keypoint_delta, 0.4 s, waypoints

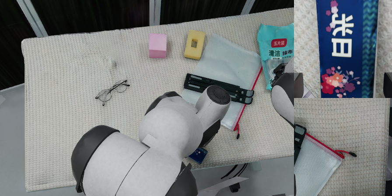R 385 889 335, 1 100 -3, 12 -3 -99, 85. L 149 1133 250, -14 97 -22, 53 25 81, 72. Camera 1180, 0 93 36, 100 0 0

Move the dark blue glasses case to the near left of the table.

L497521499505500509500502501
